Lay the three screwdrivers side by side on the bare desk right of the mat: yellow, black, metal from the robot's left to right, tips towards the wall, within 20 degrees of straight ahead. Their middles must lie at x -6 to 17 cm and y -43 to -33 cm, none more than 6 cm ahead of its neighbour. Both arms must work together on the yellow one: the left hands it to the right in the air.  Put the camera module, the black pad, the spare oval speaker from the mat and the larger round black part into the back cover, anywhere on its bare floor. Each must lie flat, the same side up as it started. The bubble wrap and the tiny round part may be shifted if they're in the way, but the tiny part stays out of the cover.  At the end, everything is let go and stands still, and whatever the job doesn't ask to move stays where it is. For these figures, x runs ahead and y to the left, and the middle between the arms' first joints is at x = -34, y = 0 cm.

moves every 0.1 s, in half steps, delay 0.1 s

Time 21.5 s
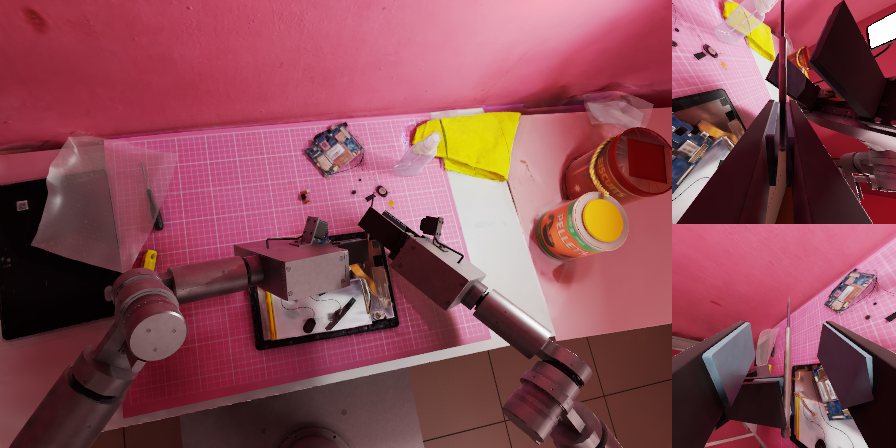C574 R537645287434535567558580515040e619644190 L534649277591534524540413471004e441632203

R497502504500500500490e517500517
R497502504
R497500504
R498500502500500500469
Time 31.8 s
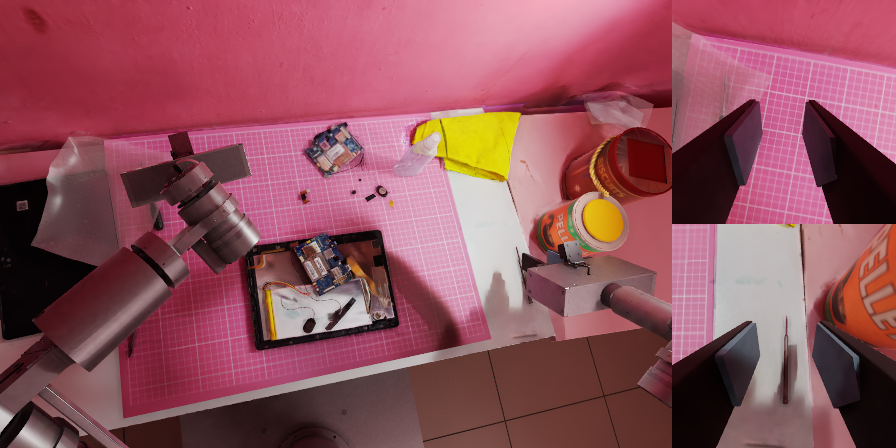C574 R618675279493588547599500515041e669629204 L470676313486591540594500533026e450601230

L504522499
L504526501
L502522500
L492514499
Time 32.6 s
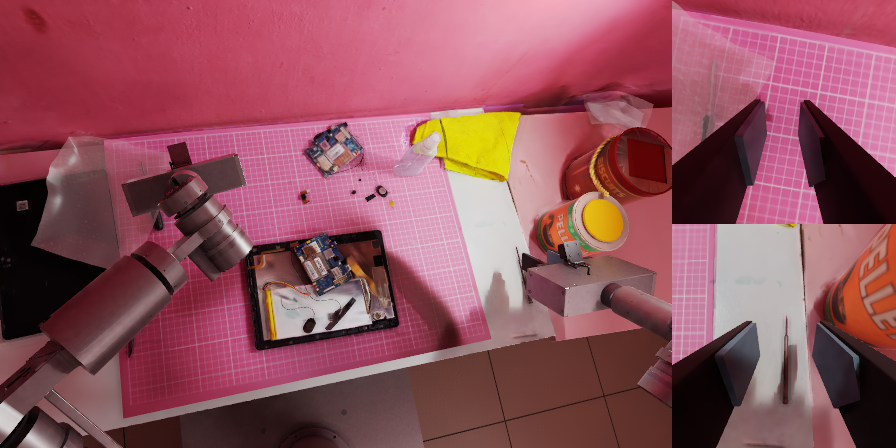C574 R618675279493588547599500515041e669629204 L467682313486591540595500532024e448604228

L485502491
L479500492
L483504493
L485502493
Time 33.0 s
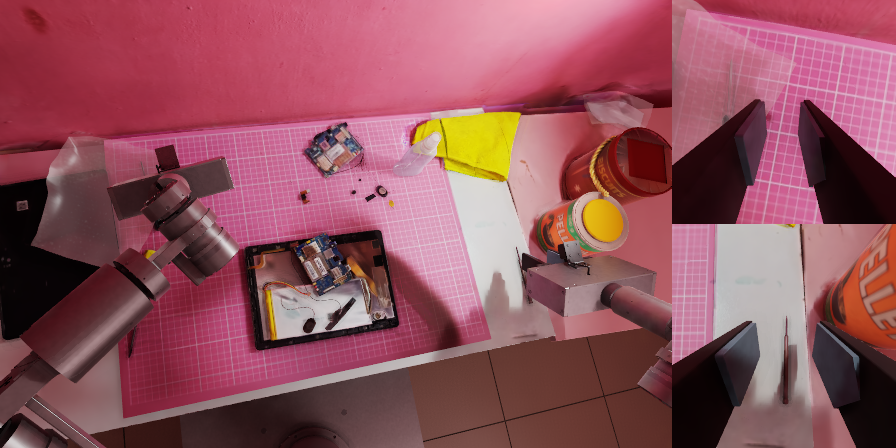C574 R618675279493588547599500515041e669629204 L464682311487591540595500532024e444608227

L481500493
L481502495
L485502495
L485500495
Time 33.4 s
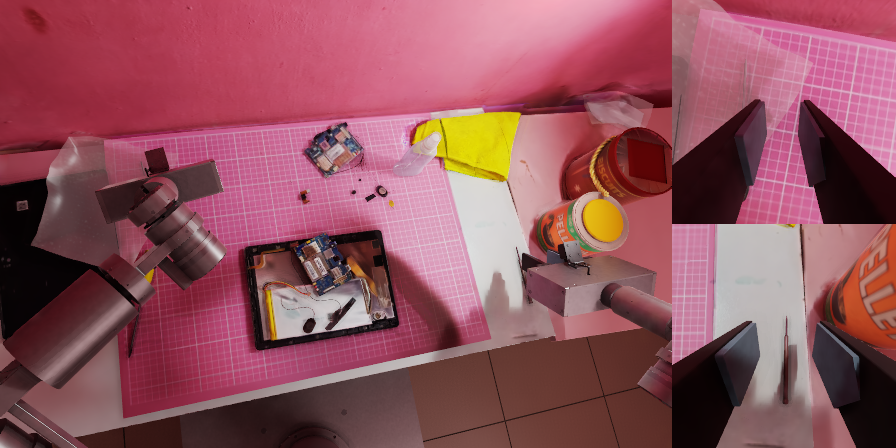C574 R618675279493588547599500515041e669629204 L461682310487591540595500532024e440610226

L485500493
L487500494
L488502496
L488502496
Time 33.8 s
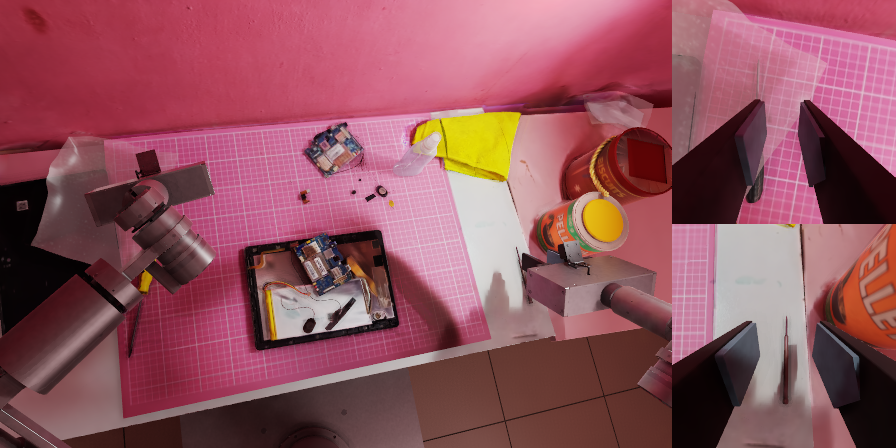C574 R618675279493588547599500515041e669629204 L458682309487591540595500532024e437612224

L490500496
L492500497
L492500497
L492502497
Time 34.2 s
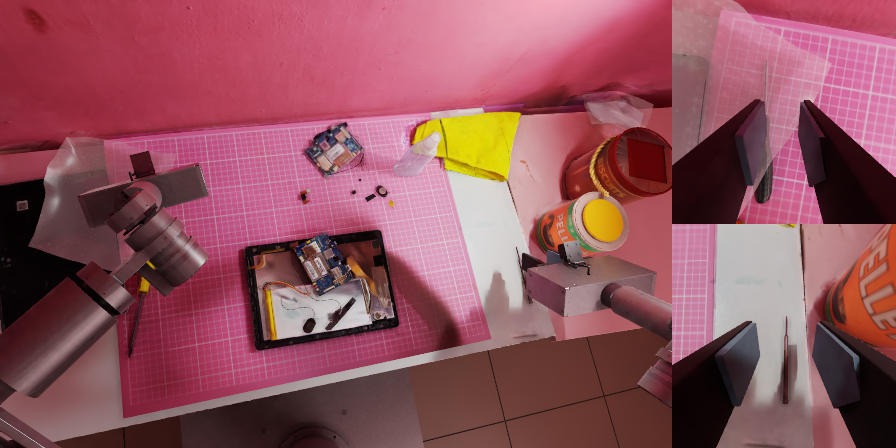C574 R618675279493588547599500515041e669629204 L456682308487591540595500532024e435613224

L494502499
L494500499
L494500497
L496500497
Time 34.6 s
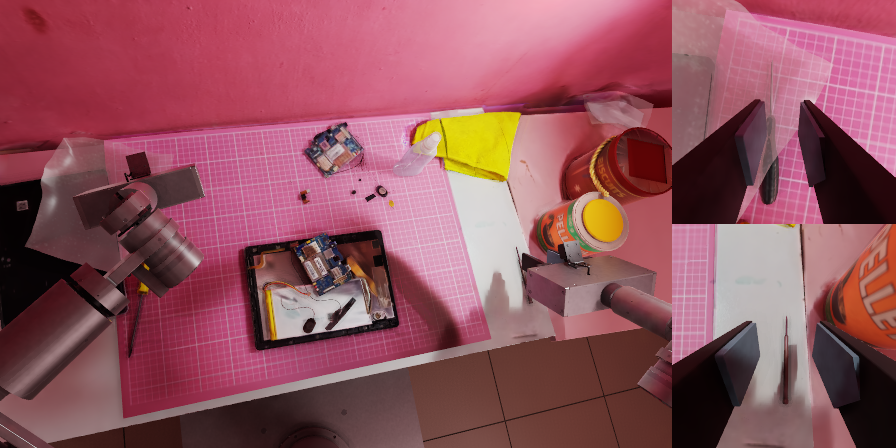C574 R618675279493588547599500515041e669629204 L455682308487591540595500532024e434613223

L496500499
L496500499
L494500499
L494500497
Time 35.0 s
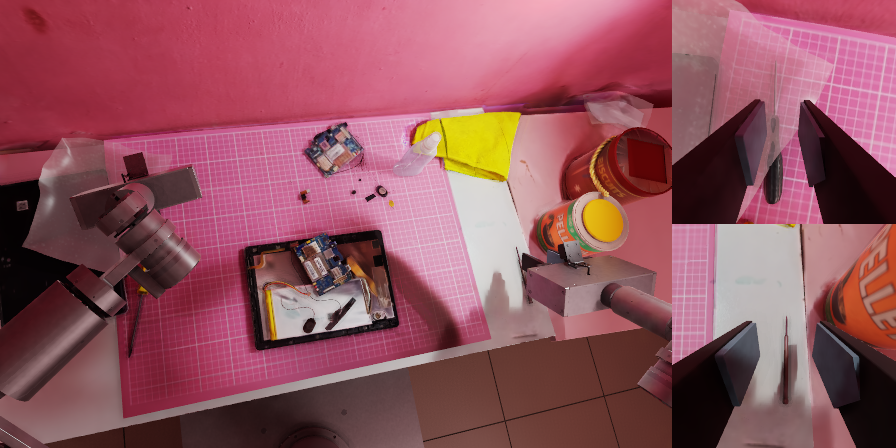C574 R618675279493588547599500515041e669629204 L454682308487591540595500532024e433614223

L494500497
L496502499
L496500499
L496500497
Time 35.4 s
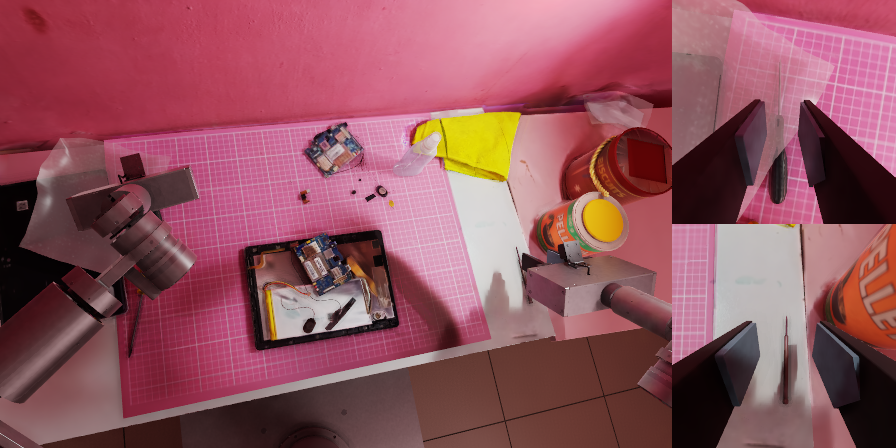C574 R618675279493588547599500515041e669629204 L453682307487591540595500532024e432614223

L496500497
hold
hold
hold
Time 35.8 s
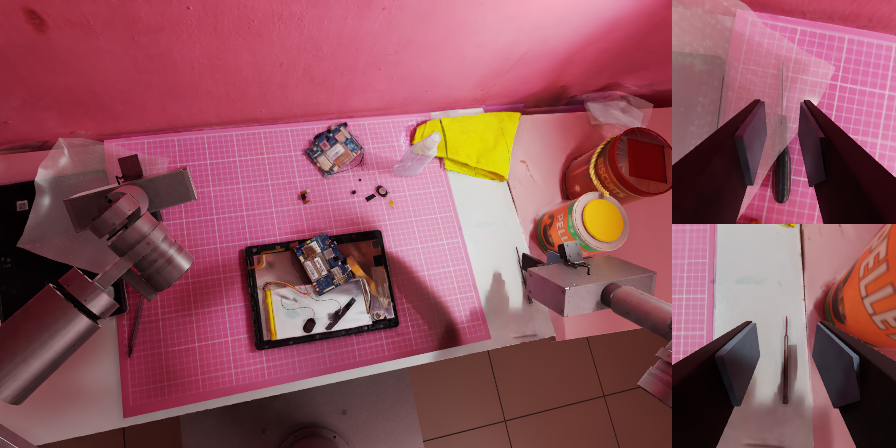C574 R618675279493588547599500515041e669629204 L453682307487591540595500532024e432615222

hold
L500506498
L501512496
L503514494
L503514494500502500500
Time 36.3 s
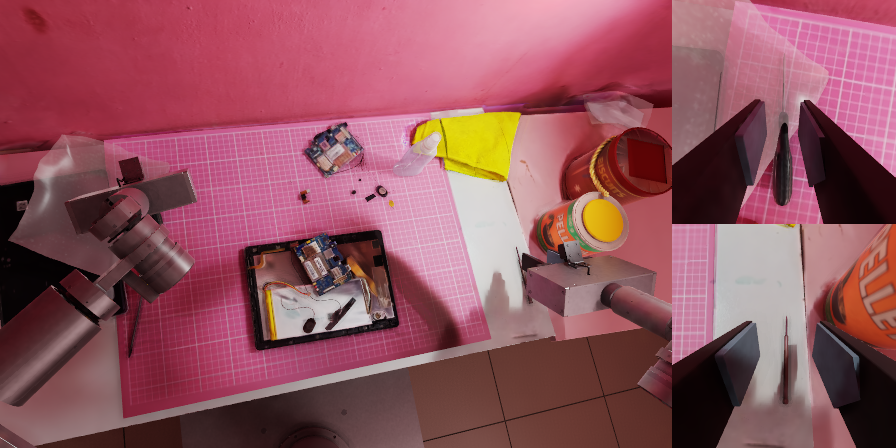C574 R618675279493588547599500515041e669629204 L453684306486591540595500532024e432615222

L505510497
L508506499
L504504501500500500476
L502502500498500500476
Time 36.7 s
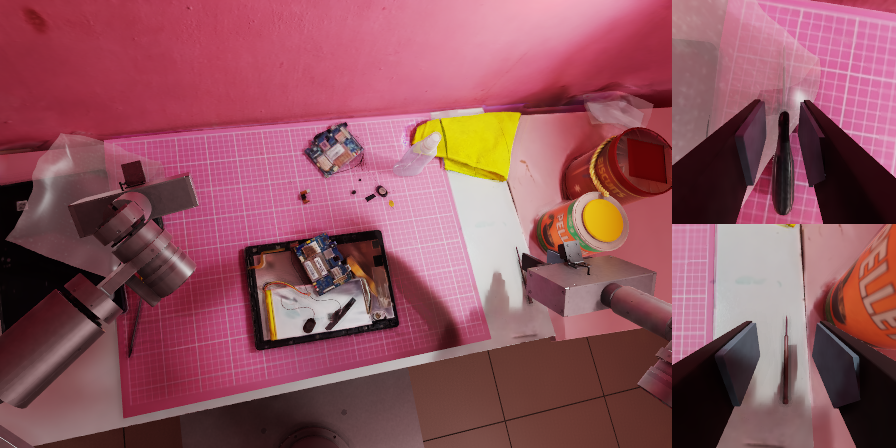C574 R618675279493588547599500515041e669629204 L453686306486591540595500532018e432616221

L500500500500500500490
L500500500500500500490e505506495
L500500498500500500490
L498494500
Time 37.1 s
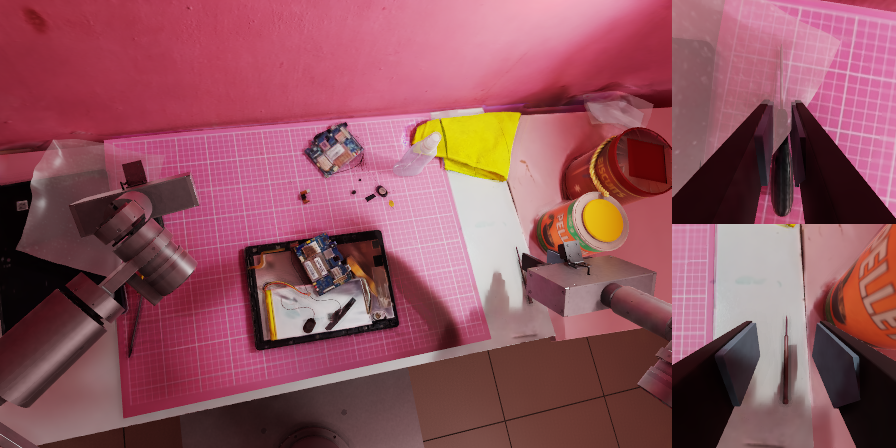C574 R618675279493588547599500515041e669629204 L453686306487591540595500531011e433616221

L492490501
L505492505
L521496509
L521496508
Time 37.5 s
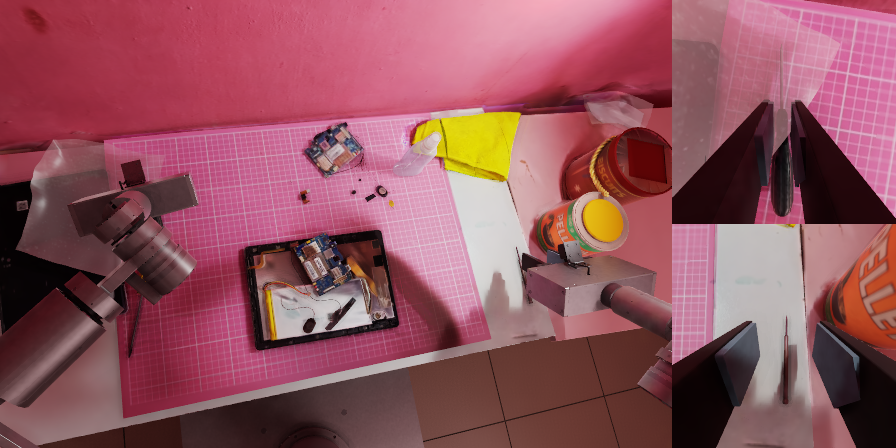C574 R618675279493588547599500515041e669629204 L454685306486591539595500532011e434615222

L521496508
L525496508
L521496508
L521496506
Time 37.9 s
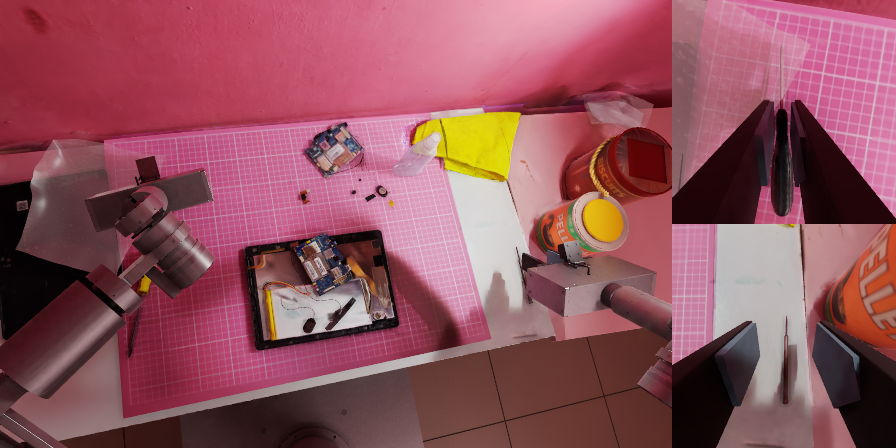C574 R618675279493588547599500515041e669629204 L459684308487591539595500532011e439613224

L521496506
L521496508
L512498504
L506486501
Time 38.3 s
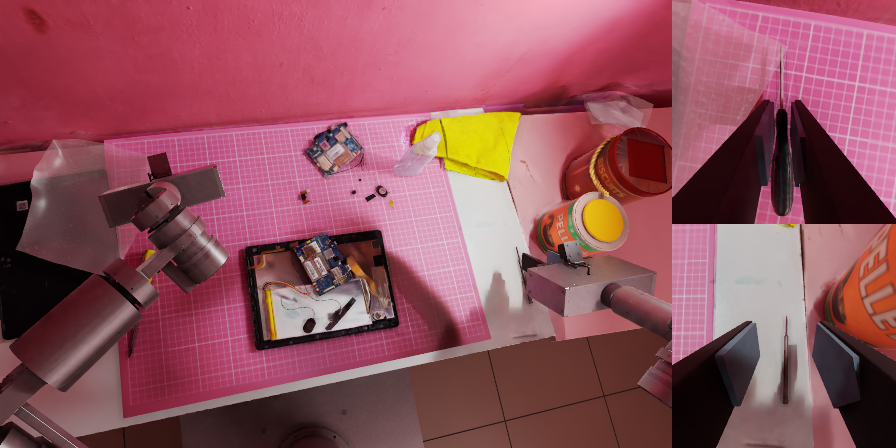C574 R618675279493588547599500515041e669629204 L462684309487591539595500532011e442611225

L502476500
L502482502
L502484500
L502476500
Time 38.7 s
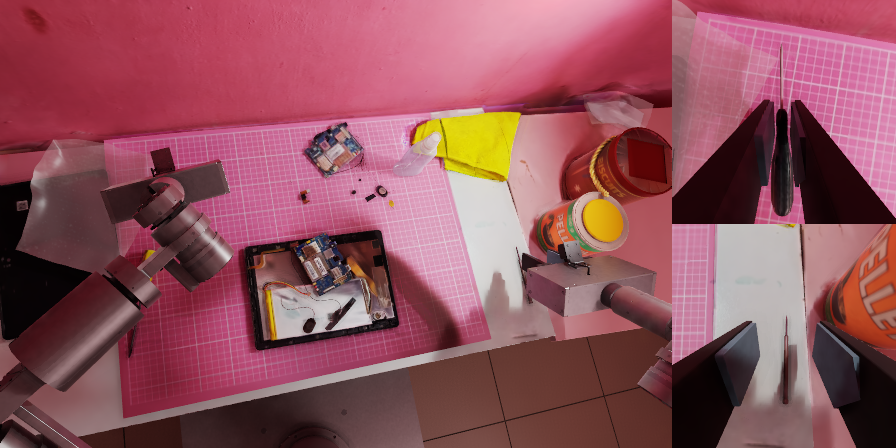C574 R618675279493588547599500515041e669629204 L463680309487591540595500532011e442610225

L502482502
L502482502
L502474500
L500480500
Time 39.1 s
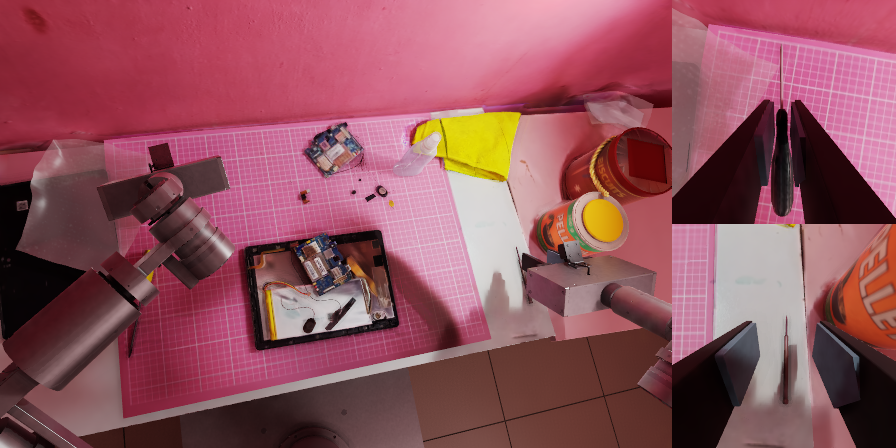C574 R618675279493588547599500515041e669629204 L464675310487591540595500532011e441609226

L500494500
hold
hold
hold
L517502497499502496490e504502499
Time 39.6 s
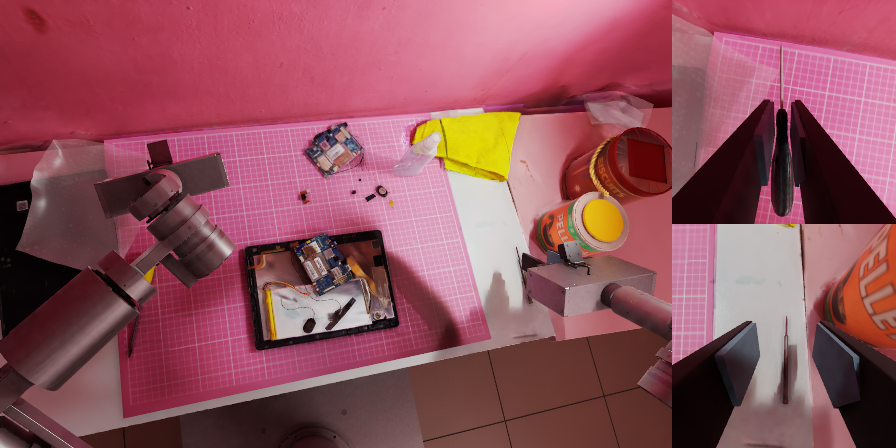C574 R618675279493588547599500515041e669629204 L464674310487591540595500532011e441610226

L563504484497512481490e501512492
L619502469498524463490e499526482
L660490451498530449490e496538473
L679468434500536441490e497542467
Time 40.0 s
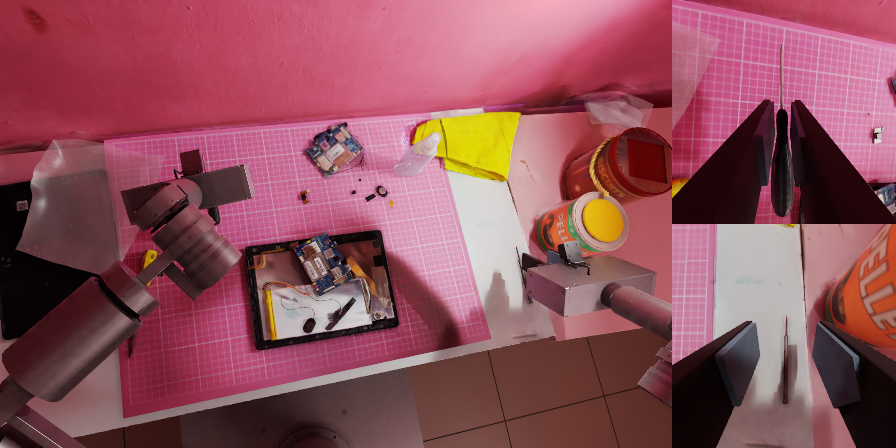C574 R618675279493588547599500515041e669629204 L487673303516591538596476517011e441614223

L679442424502538439490e498544465
L662422417504534440490e498542463
L630410422507528446490e498538465
L590422436507520459490e497528471
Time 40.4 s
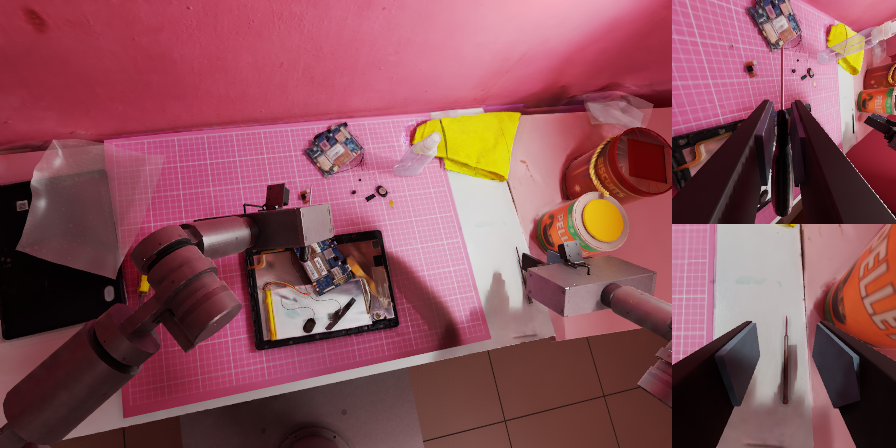C574 R618675279493588547599500515041e669629204 L522657286562572530577437492011e440621217

L549450461504512474490e499516484
L516482486501504492490e501506494
L502496498
hold
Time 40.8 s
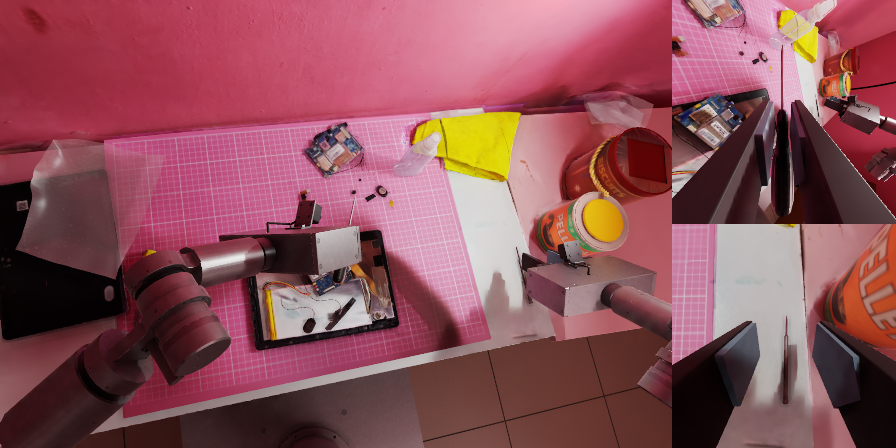C574 R618675279493588547599500515041e669629204 L528651281571565528569429487011e440624214

hold
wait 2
R476504500496500510500e491506505
R407510497491502531500e464520512
R323504493483504556500e428538521
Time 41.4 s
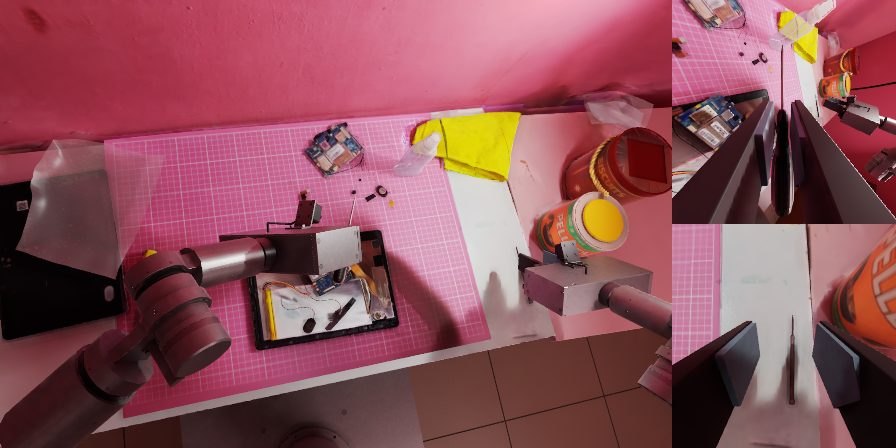C574 R610676278484588544598511514041e663631206 L528651282571565528569429487011e440624214

R255482486475504577500e396546527
R220444476469506588500e378542528
R224408467463504589500e372532528
R255384464462500581500e378520525
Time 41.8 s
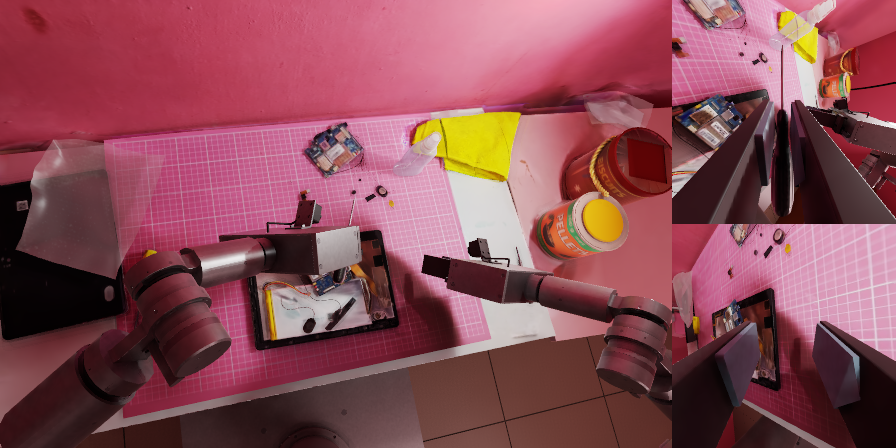C574 R554666273434570526573569501041e643638210 L528651282571565528570429487011e440624214

R315388467470498562500e402508518
R390424480482498538500e438502510
R461470492491500515500e475500502
R494494499
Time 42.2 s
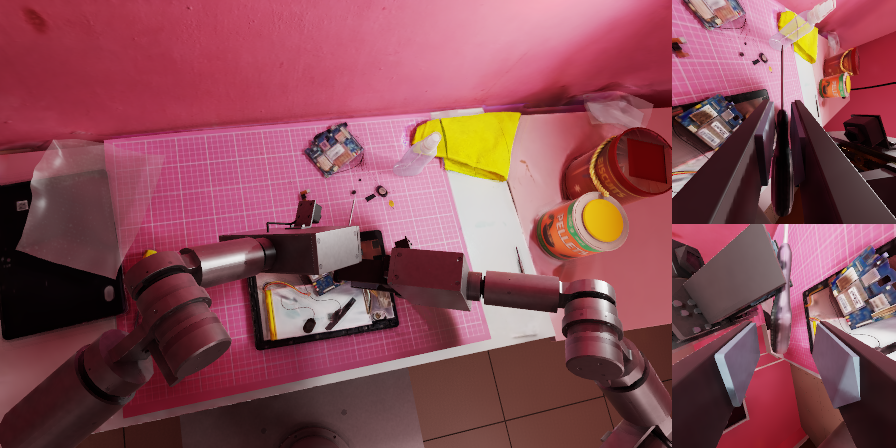C574 R528650268415550516549586490041e628640213 L528651282571565528570429487011e440624214

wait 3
R496502499
R494504501
R494504501
R496502499
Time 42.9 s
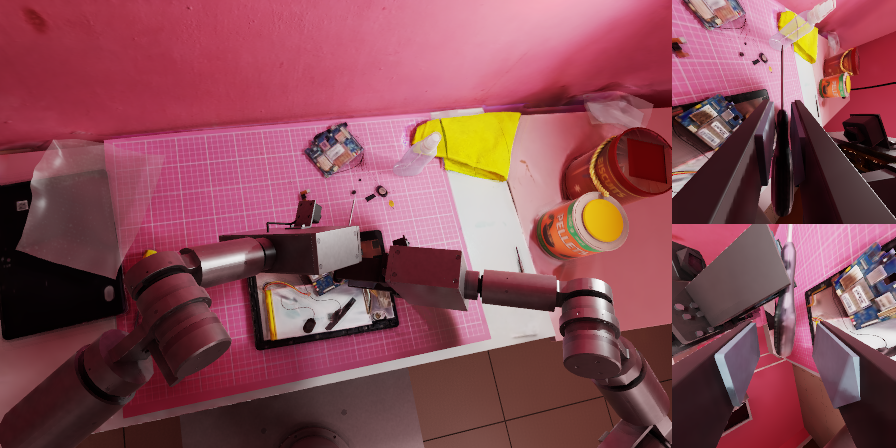C574 R527650269415550516548587488041e627640213 L528651282571565528570429487011e440624214

R496502499
R496502501
hold
R496502501
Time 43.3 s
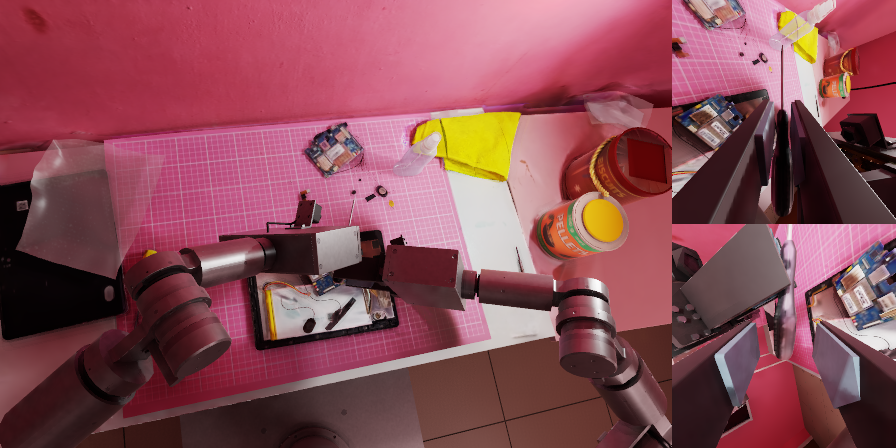C574 R527650269415550516548587488041e626640213 L528651282571565528570429487011e440624214

R494502501
R496502499
R496502499
R496502501
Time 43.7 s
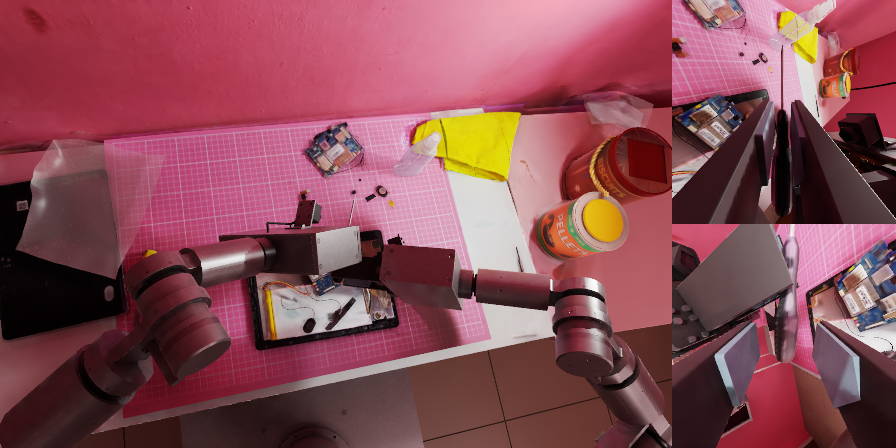C574 R526651269415550516548587488041e626640213 L528651282571565528570429487011e440624214

R494502501502498500500
R494502499
R498502500500500500467
R500502500500500500467
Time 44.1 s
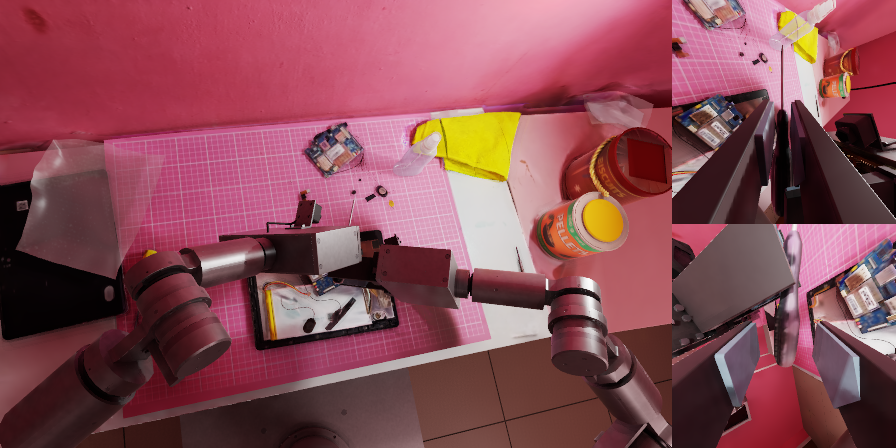C574 R525651269415549516548587489028e625640213 L528651282571565528570429487011e440624214

R500500500500500500481
R500500500500500498493
R500500500500500498493
R500500500500500500493
